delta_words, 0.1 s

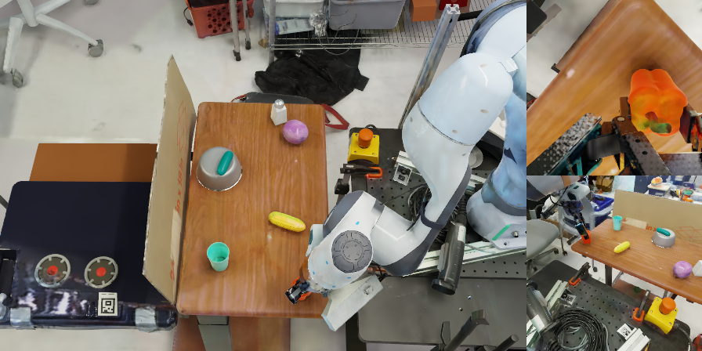R 90 1203 457, -17 97 20, -75 0 -66, 41. Camera 1250, 0 85 52, 100 0 0

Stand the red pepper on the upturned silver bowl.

R left 20 up 47 away 31 ccw 4 tipright 1 close 40
